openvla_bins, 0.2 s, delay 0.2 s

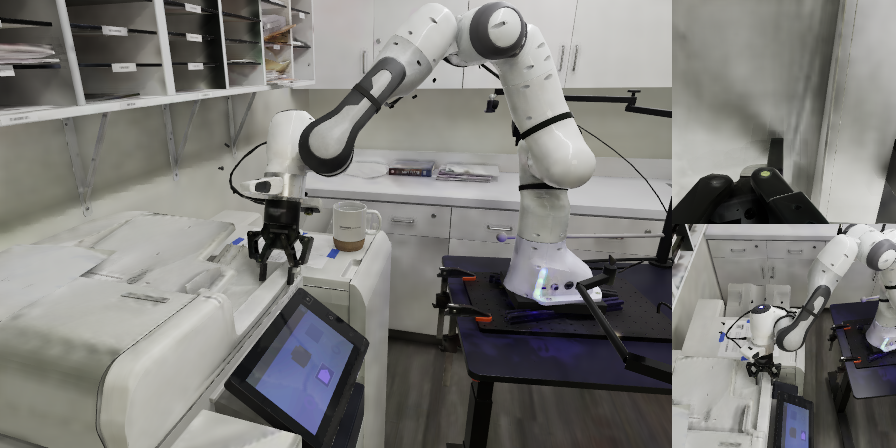R -124 115 922, -9 100 2, 96 9 -27, 59. Camera 454, -1 -94 -35

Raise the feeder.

128 128 128 128 128 128 170
